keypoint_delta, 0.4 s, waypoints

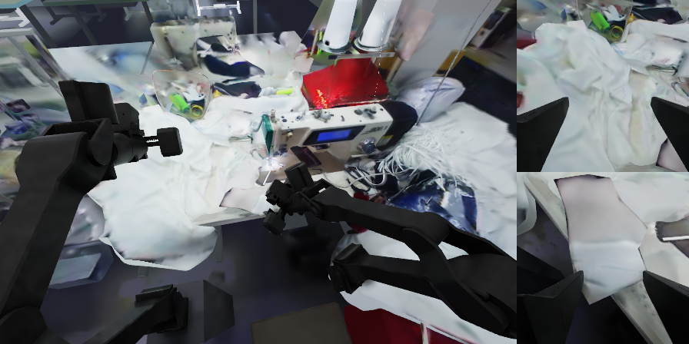R 39 581 286, -56 77 31, 47 -1 88, 59. L -276 348 342, -13 66 74, 99 0 17, 86. Camera 624, 0 81 59, 100 0 0

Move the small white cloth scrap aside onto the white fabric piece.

R493503500502500502495501493 L500500500
